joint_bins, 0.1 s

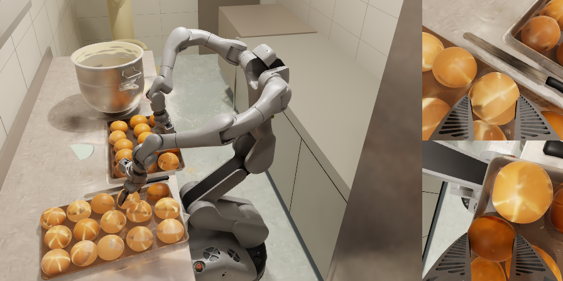R joints 30 -33 -138 -106 47 -36 51, 170 -175 42, -15 -3 -99, 97 21 -16, 92. L joints 5 30 91 -53 -44 42 -47, 440 138 43, 23 -36 -91, -84 -54 0, 94. Base. Camera 511 1461 1227, -27 -78 -56, -94 33 0

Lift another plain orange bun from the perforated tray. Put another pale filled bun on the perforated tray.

128 128 128 128 128 128 128 227 128 128 128 128 128 128 128 210 128 128 128
